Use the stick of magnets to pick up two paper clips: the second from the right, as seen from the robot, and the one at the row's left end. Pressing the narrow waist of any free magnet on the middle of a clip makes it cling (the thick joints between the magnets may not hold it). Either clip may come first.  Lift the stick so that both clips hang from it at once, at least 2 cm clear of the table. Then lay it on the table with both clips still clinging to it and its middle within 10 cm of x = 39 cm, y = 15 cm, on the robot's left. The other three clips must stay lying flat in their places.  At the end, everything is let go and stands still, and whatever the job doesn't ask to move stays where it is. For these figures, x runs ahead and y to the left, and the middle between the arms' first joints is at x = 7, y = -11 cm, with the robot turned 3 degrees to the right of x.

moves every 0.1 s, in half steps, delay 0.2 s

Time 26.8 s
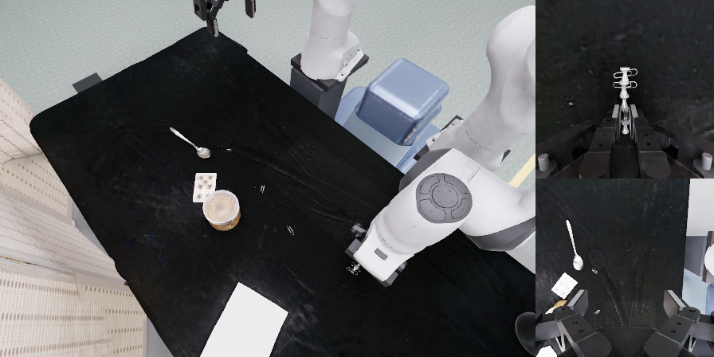C563 R482600393500600499576501565085e571517472 L558674291500600500428500569010e601517331

L503506503
L503504503
L503488503
L503472503
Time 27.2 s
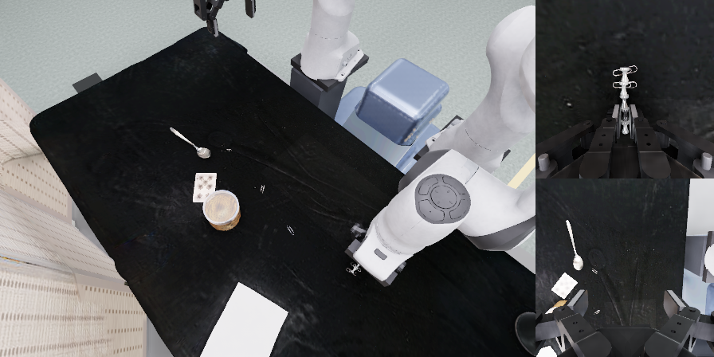C563 R482600393500600499576501565085e571517472 L559675291500600500428500569010e601517331

L513448507
L524426510
L549422519
L569428528
L581442536
L581460538
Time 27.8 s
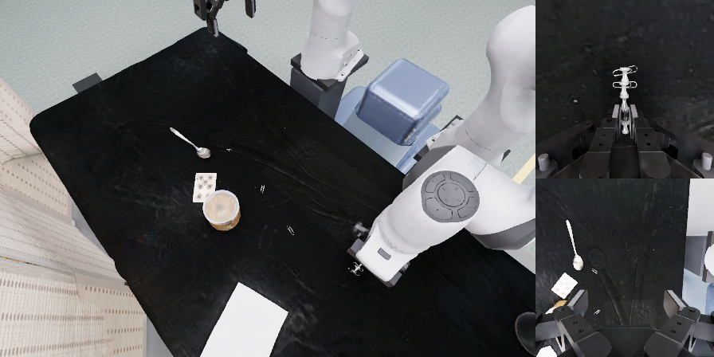C563 R482600393500600499576501565085e571517472 L559670291499600500427500569010e605515334

L573474535
L562482532
L550484526
L543486522
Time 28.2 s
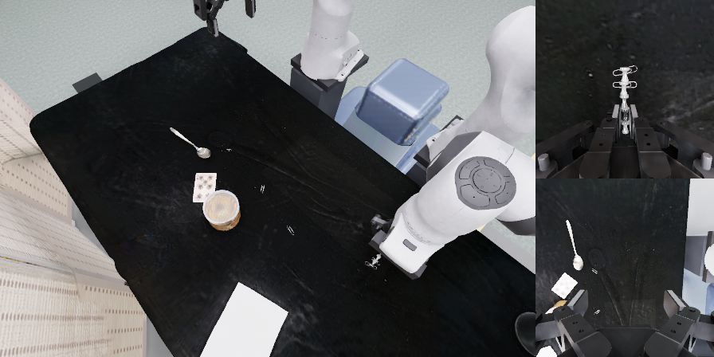C563 R482600393500600499576501565085e571517472 L568666294499600500427499568010e613511339

L534484518
L532484516
L532484516
L535484516
